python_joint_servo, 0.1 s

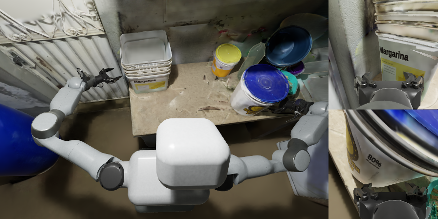R joints -30 11 14 36 13 30 -82, 460 -729 107, 53 29 -80, 83 -39 40, 89. L joints 139 30 -80 -65 -89 -9 42, 670 329 167, 63 -68 -38, -73 -68 0, 89. Camera -22 27 1126, 39 -2 -92, -2 -100 1
right.servo_j([-0.520, 0.199, 0.241, 0.637, 0.225, 0.515, -1.428])
right.gripper.move(0.089)
left.servo_j([2.434, 0.520, -1.404, -1.137, -1.553, -0.163, 0.730])
left.gripper.move(0.089)

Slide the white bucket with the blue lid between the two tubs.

right.servo_j([-0.534, 0.178, 0.179, 0.699, 0.282, 0.487, -1.386])
